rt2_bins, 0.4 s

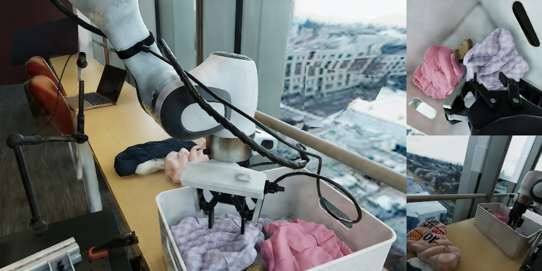R 529 17 114, 0 0 -100, -77 64 0, 63. Camera 295 -420 527, 35 85 -39, 92 -38 0

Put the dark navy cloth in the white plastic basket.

0 127 166 189 128 128 129 71
